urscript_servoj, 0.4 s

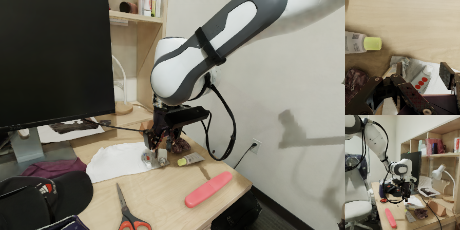R joints 8 29 -3 -107 5 136 10, 635 66 80, -1 3 -100, 12 99 2, 57. Camera 314 406 440, 59 -68 -43, -73 -68 9
servoj([0.1425, 0.5132, -0.0496, -1.8641, 0.0827, 2.3779, 0.1815])
rq_move(91)

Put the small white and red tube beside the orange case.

servoj([0.2220, 0.6621, -0.1299, -1.6123, 0.1103, 2.2774, 0.5915])
rq_move(93)
